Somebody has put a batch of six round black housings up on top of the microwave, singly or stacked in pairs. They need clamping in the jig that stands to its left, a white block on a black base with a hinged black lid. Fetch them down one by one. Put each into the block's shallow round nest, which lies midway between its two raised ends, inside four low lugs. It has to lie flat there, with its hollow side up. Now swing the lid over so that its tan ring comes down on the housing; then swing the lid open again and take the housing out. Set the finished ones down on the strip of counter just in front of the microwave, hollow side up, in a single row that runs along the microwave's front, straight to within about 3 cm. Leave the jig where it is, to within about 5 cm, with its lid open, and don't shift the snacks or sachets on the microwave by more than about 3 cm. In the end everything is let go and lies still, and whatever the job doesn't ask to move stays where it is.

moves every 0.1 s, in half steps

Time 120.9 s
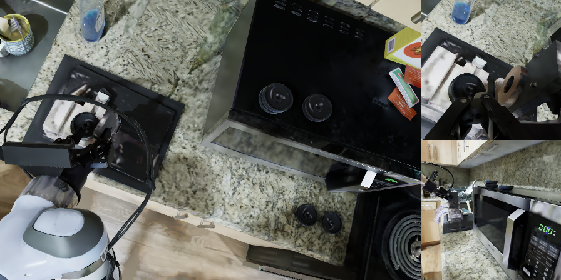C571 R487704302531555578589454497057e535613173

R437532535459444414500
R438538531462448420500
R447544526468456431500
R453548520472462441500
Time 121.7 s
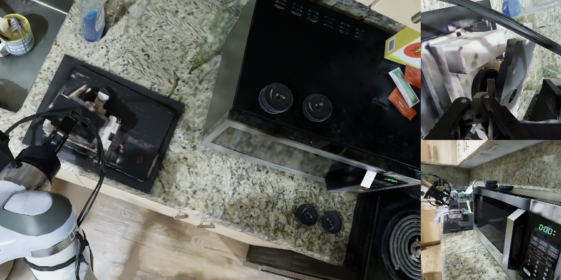C571 R474715308530556577541420543057e527622183

R487528507487486469500
R490524507489486471500
R493522507491490476500
R494518506493490479500
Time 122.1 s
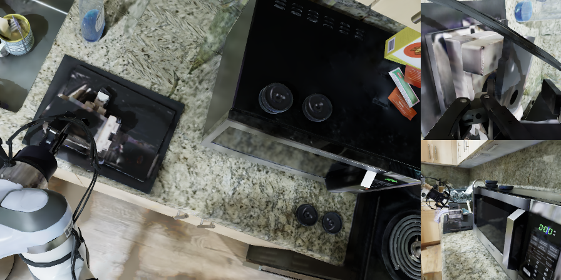C571 R472720308531557576529418550057e525624186

R497514503495494483500
R499510501497496486500
R499506501499498490500
R497504500499498490500
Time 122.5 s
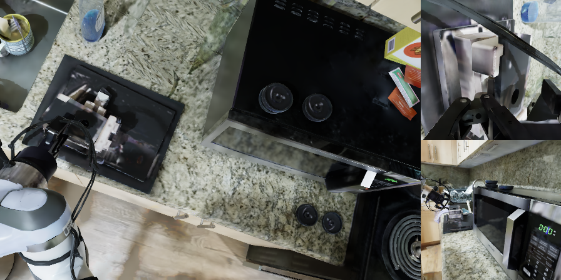C571 R472722308531558576526418552057e525625186

R497502500500500492500
R497500500500500492500
R496500498500500492500
R494502497500500492500
R494502497500500492500
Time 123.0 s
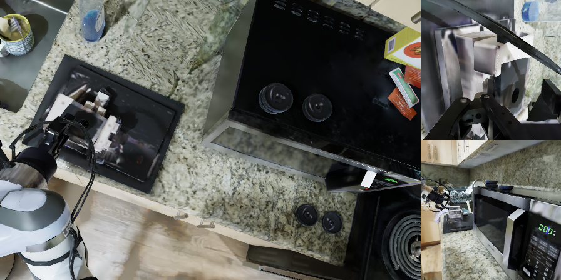C571 R472723308532557576525418552057e524625187

R496502498502498493500
R496502498500498494500
R496504498500500494500
R496504498
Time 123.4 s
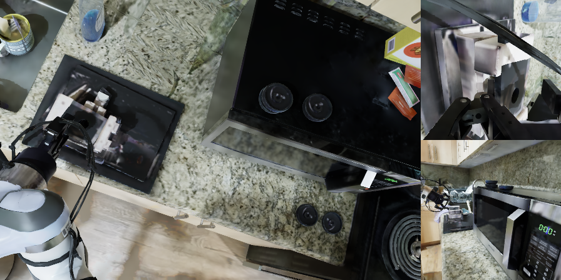C571 R472723308532557576524418552057e524626187

R496502498
hold
hold
hold
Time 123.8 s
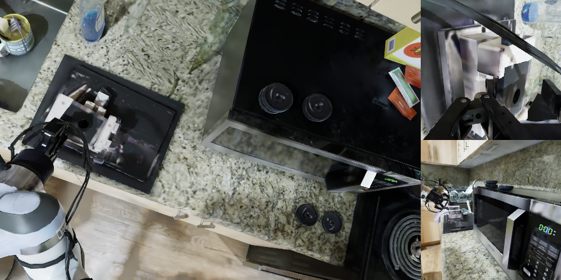C571 R471723307533556576523417551057e523626187

R503500503
hold
hold
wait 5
R500502497
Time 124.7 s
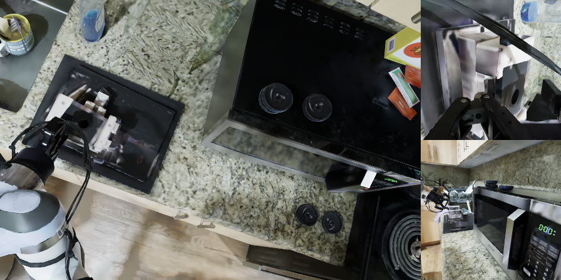C571 R472723308533556576522417551057e523626187

R500502497
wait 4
R501500501
R503500506
R505498511
R507498516
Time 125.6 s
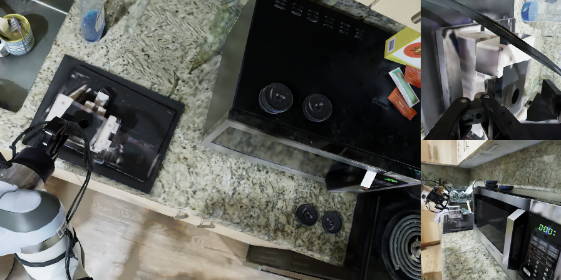C571 R472723308533556576523417551057e523626187

R507494519
R507492521
R509478524501500504500
R512466527503502506500
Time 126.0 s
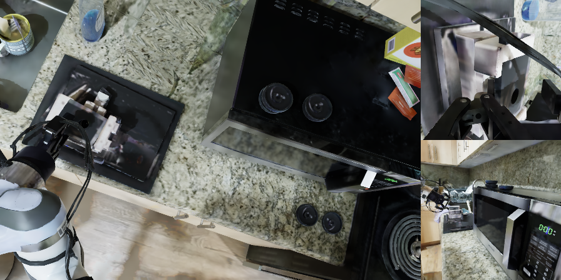C571 R472723308534557575523418552057e523626187

R524448522514520529500
R535430516523534550500
R549414503534550570500
R562404490541558580500
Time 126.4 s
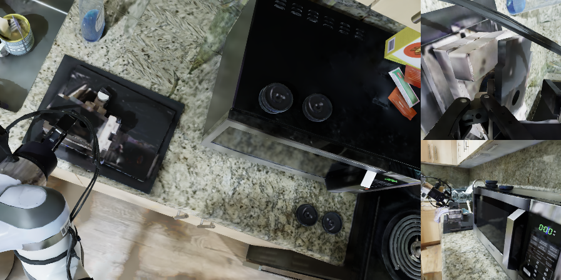C571 R475717309534557575550422537057e525624185

R574414473542562587500
R581428461543566591500
R582448452543566594500
R579464447543566594500
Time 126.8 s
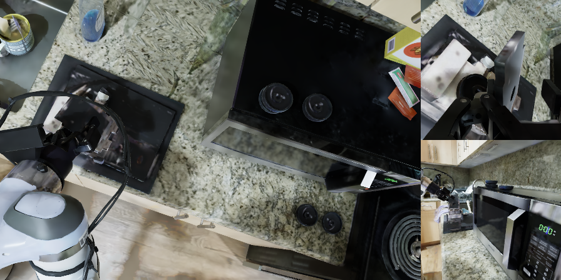C571 R483707306534556575586449499057e531617178

R573476446545566596500
R568482446546566594500
R573490455549566594500
R577496462549564594500
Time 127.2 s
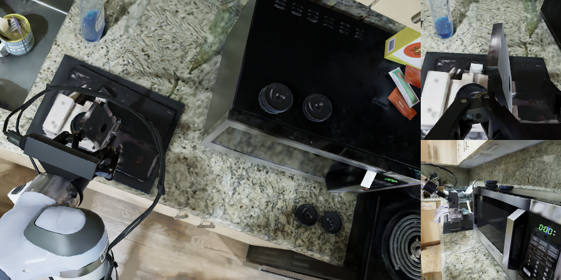C571 R492706300535556575591496460057e536613172

R588510468549562594500
R594520471549562594500
R593538470547560593500
R586552468546558592500
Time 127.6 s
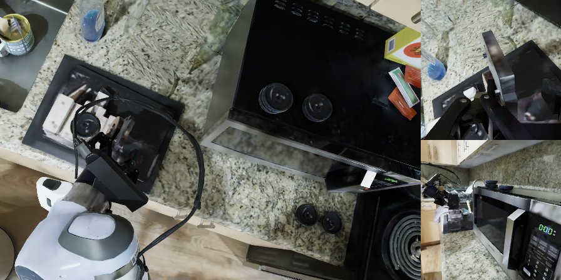C571 R506711297536554576563546437057e540610170

R566562468542550582500
R550568471538542572500
R529566478533534560500
R513564485529528553500
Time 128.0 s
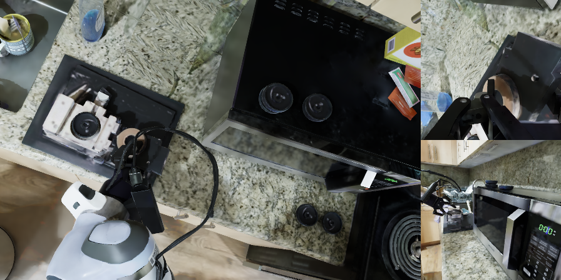C571 R514721293536553577527573437057e541611171

R500558492526526550500
R496552496526526550500
R492540491522522543500
R488528484520518536500
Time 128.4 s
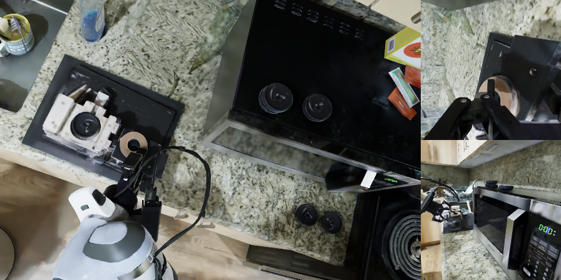C571 R515730292536553576501582443057e539613174

R481516474515510524500
R478506466511504514500
R471486456507502510500
R467468446505502511500
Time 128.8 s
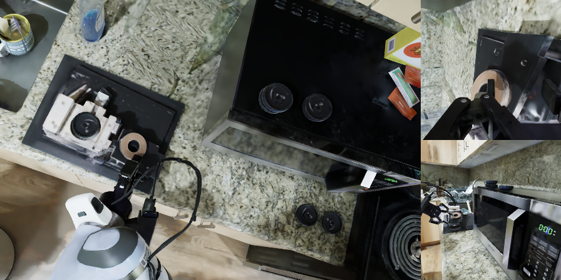C571 R511733288535555576492583444057e538613174

R456436448492510527500
R450410454482518542500
R438404484473522553500
R433408517472522557500
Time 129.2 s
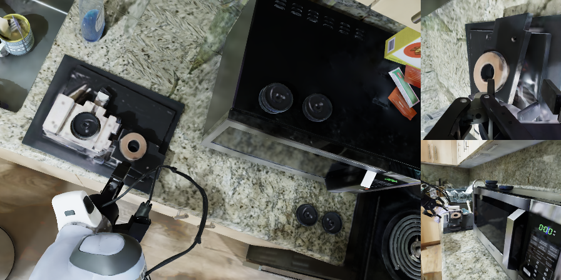C571 R502724283530569566469572438057e541609168

R430428548470522562500
R425448569469522560500
R425468583469522560500
R422484592469522560500
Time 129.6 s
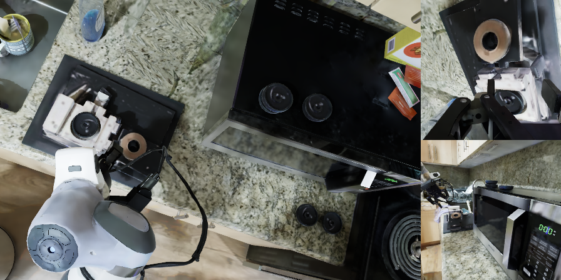C571 R492714290513586549440546434057e542610169

R427512597469520557500
R435532603470520556500
R450546601473518550500
R458550595476518545500
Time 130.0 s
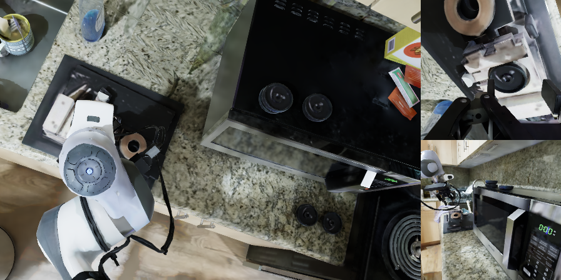C571 R484717302491594534424516437057e540616181

R469540577482514534500
R473530559485510525500
R481514535490504515500
R485502519494502508500
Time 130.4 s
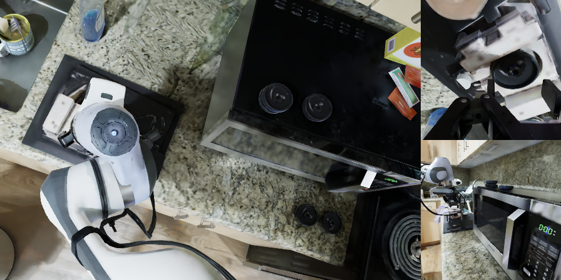C571 R481723310481594529420502441057e540622190

R493494510
R497492503
R501494501
R503496500
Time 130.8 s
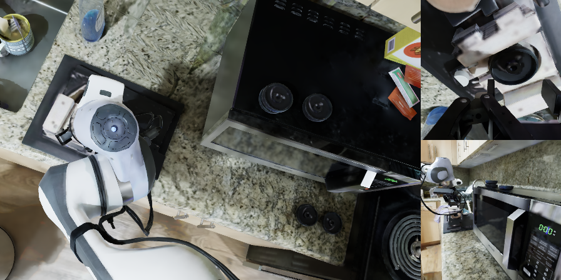C571 R480722311480594528419500441057e540623191

R504498502
hold
hold
hold
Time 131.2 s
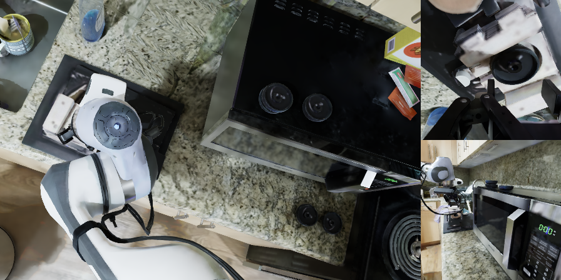C571 R480722311479594527419499441057e541623192

hold
hold
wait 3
R498508504501498499517
R497518508501498499517
